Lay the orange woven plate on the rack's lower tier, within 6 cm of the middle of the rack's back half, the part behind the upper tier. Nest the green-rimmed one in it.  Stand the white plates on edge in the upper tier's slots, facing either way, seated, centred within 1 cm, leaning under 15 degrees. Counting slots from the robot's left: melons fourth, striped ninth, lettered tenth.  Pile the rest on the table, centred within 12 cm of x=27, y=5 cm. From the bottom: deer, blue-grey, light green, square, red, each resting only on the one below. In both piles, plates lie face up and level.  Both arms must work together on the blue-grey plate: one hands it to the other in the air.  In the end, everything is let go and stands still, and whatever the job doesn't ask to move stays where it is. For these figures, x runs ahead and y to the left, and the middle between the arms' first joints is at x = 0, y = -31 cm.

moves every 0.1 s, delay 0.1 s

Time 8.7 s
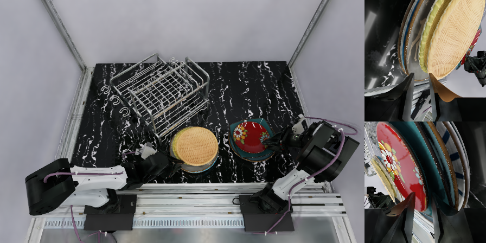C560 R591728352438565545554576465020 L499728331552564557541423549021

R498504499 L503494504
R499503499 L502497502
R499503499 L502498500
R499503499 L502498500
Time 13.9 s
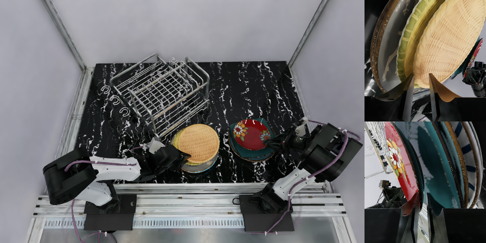C560 R590723352433554551541584465007 L506729337547566558541425552021

R500487503504501503493 L497502500
R501487503504501502493 L498502499
R501487503503501502493 L498502499
R501487503503502502493 L498502499
R501487503503502502493 L498502499
R501488503503502502493 L498502499
R500488503503502502493 L499502499
R501477504504502502493 L498502499499501501480
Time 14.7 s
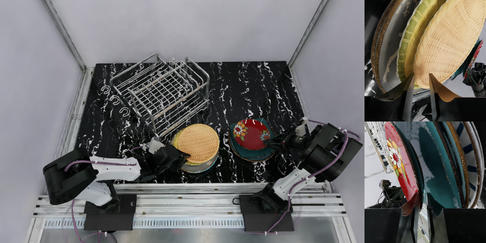C560 R590723352433554551541584465007 L506729338547566559541425552021

R501465506504502503493 L498502499499501501480
R502456516504502503493 L500501499500501500487
R502450525505503504493 L501500498500501499492
R501457536504503506493 L501497499503501497492
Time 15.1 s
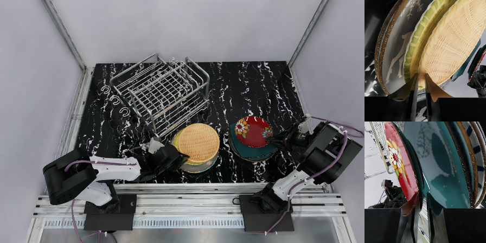C560 R593716355435554553543584468007 L505729338546567558542426552009

R498465542503503507493 L501494499506500495492
R497473540502503508493 L501492499507500494492
R500484544502504507493 L501490498510500491492
R503491548502505507493 L501486498513499490493
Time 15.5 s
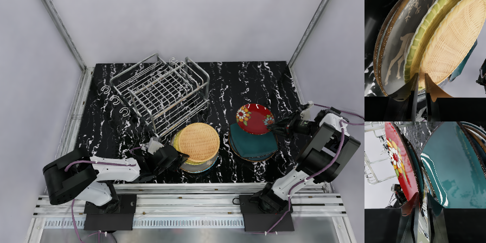C560 R592710364434552554541586468007 L505729339546564561540423551008

R504494552503505505493 L501484498515499488493
R504495556504505504493 L503479499516499487493
R504495557506505503493 L505475501517499485493
R505496558506505502493 L506472502518499485494
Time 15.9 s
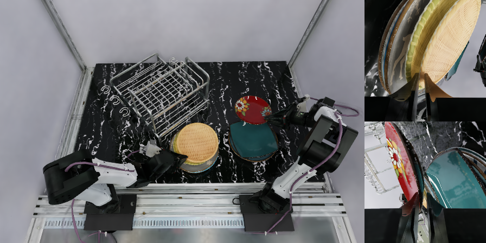C560 R592712378434550555536586464007 L503728338549554569533416543007

R505499558506505501493 L506473501517499485494
R505500558507505500493 L506474501516500486495
R505502557507505499493 L506473501515500486495
R505505554507506497493 L506474501512500488495
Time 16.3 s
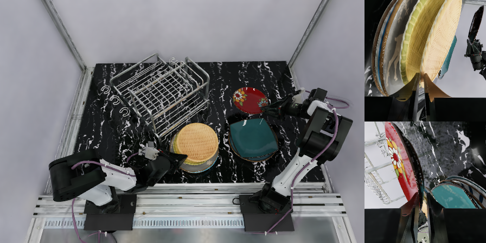C560 R591716392434548557532588464007 L503727338551543575528410533006

R506506551507507496493 L508473500510500488495
R506506545507507495493 L508473500508501489495
R507503541508506495493 L507476499506501490495
R508501536508506494493 L506480498505502491495
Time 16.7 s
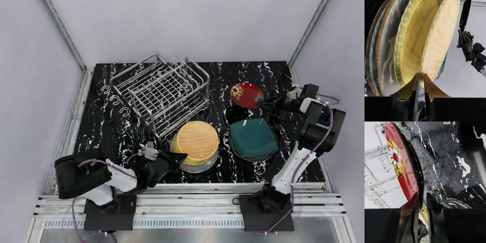C560 R590721401436548559530587462007 L504725339551538577524408529006

R508499532509505494493 L505482498504502492495
R508497528509505494493 L505482498504502492495
R507497526508504495493 L505483497504502492495
R507497525508504495493 L506483497504502492495
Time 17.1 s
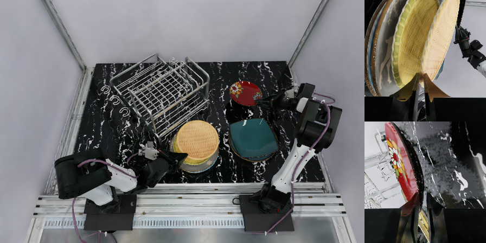C560 R590724405438548562530588462007 L504724339551538577524407529006

R506497524508504495493 L506483497504502492495
R506496524508504495493 L505483497504502492495
R507494523508503494493 L505483497504502493495
R507493520508503495493 L505483497504502493495
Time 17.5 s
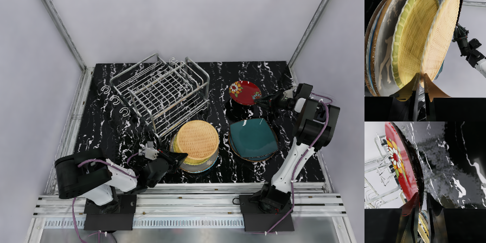C560 R590726408439548563530587462007 L504724339552537577524407529006

R507491519508502495493 L505483497504502493495
R507490518508502495493 L505483497504502493495
R507489517508502495493 L505483497504502492495
R507489517508502495493 L504484498504502492495
